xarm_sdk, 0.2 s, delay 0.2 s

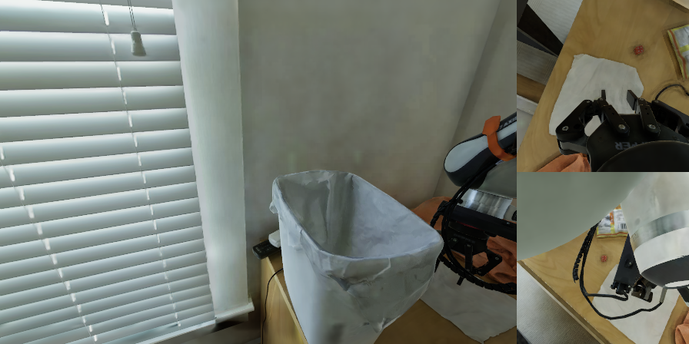R 510 -137 53, -13 30 -95, 92 38 0, 46. Camera 256 429 506, 88 -27 -39, -29 -96 -1
arm.set_servo_cartesian([510.2, -137.2, 53.4, -179.9, -19.0, 112.4])
arm.set_gripper_position(439)

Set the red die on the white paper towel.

arm.set_servo_cartesian([513.3, -71.5, 59.8, -178.7, -18.3, 113.3])
arm.set_gripper_position(440)
